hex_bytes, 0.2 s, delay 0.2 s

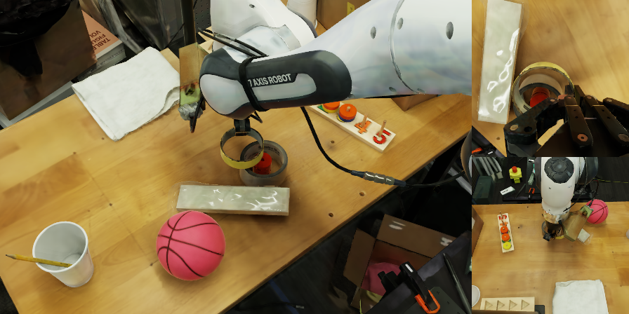R 9 792 602, 2 100 1, -7 0 100, 5. Camera 876, 0 83 56, 100 0 0

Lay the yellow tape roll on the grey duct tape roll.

7B8806827800800800FF9
